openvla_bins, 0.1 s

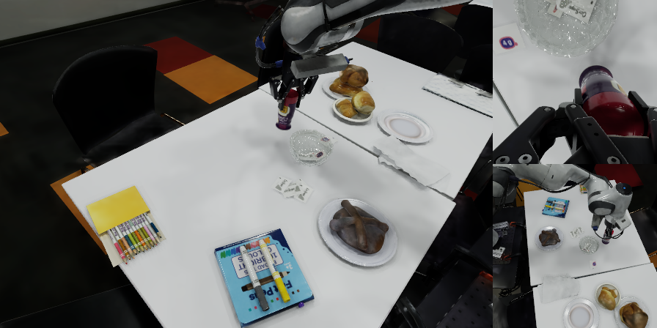R 122 -170 852, -6 71 71, -93 21 -29, 50. Camera 618, 7 -70 -71

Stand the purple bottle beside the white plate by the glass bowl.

128 126 125 128 128 128 26
